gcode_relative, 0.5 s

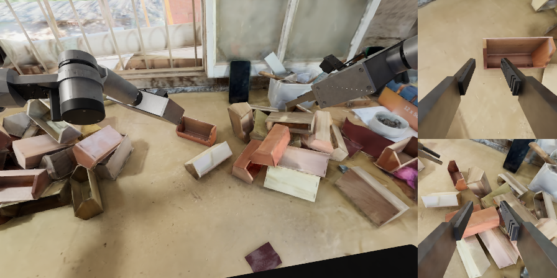R 498 -260 205, 61 33 -72, 48 -88 0, 36. L 629 30 87, 52 -38 -77, -59 -81 0, 34. Base. Head -9 43. Camera 143 -7 446, 73 -10 -68, -15 -99 -1

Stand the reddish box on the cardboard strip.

T1 G91 G1 X0.0 Y0.0 Z0.0 A0.0 B0.0 C0.0 S34.1
T2 G91 G1 X29.9 Y-9.8 Z-36.0 A-0.3 B0.4 C1.3 S34.2
